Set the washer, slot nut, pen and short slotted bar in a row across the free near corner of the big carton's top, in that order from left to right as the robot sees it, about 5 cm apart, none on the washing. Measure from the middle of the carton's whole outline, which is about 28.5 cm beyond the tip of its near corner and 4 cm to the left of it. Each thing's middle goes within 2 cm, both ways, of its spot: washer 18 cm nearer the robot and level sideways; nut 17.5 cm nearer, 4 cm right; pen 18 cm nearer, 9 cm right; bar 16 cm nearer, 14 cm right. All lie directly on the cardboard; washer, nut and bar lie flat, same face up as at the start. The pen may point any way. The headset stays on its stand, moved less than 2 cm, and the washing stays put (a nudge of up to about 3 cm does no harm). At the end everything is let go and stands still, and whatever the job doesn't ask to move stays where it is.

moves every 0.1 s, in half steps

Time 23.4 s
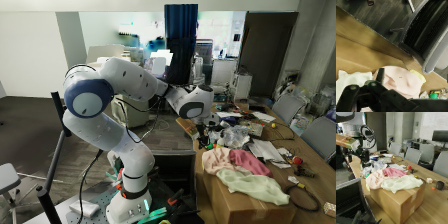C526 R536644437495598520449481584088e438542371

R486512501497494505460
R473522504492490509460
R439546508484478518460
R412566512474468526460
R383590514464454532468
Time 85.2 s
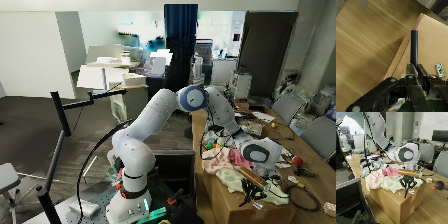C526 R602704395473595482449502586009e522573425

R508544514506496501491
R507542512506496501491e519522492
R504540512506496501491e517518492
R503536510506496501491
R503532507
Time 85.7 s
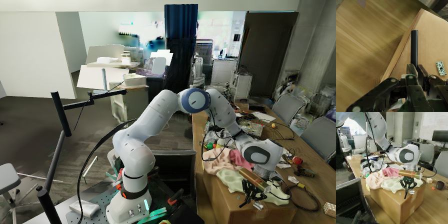C526 R603706396473595484450501586009e523574424

R502530506
R502528506
R502526506
R504520502
R503512500
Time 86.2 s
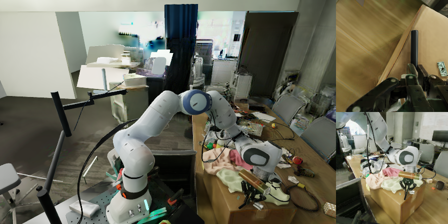C526 R603710397473595484448500585009e524576423

R503504500
hold
R500496503
R500496503
R498496504
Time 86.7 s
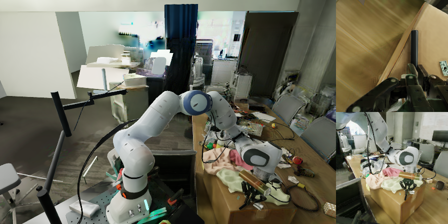C526 R603710397473595484448500585009e525576423

R497496503
R498496501
R497496500
R497496500
R497496500
R497496500
R497496500
R497496500
R497498500
R496498498
R494500499
R494500499
R494504499
R493506498
R493508498
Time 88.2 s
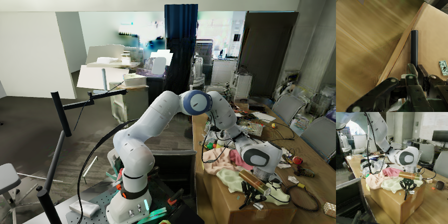C526 R603710397473595484448499585009e525576423

R494510499
R497510500
R500512500
R500512500
R500514500
R503516500
R503516500
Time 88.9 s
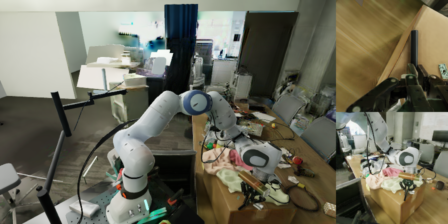C526 R602711397473595485448499585009e525576423

R504518502
R506520501
R506522501
R506522501
R506524501
R507524499
R507526499
R507528499
R507528499499500496514
R500500500500500500512
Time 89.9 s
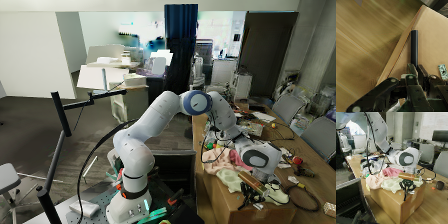C526 R602711397472595485448498586013e525576423

R500500500500500500512
hold
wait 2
R499482498
R497464497
R484432487
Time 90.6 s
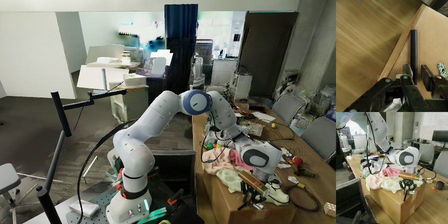C526 R602709397473595486449498586021e523574423

R468406480
R435386486498486501517
R405374500500474500517
R388398565505444496515
R383426623509418492506
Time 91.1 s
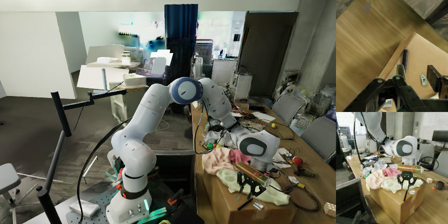C526 R595693394475595483440498580039e514561421

R383456667513398487500
R382472682516388487500
R377480676517382489500
R378478665521380491500
R375476647523380494500
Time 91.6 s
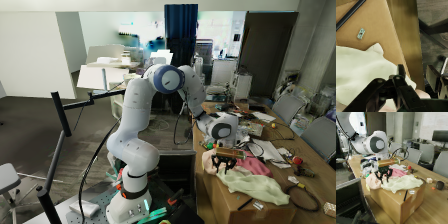C526 R573687430494598481401497516038e491545416

R372474637524378498500
R363474623524378501500
R357476615522378502500
R348480602522376505500
R342482594521376506500
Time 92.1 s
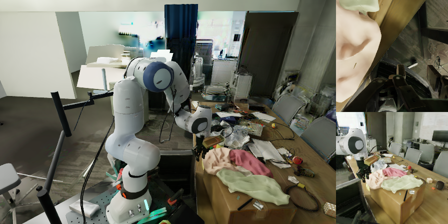C526 R547685454500600493419496441038e480539406

R332486579519378511500
R324488572518378513500
R314490560515380516500
R308492549514380517500
R302494531508384519500
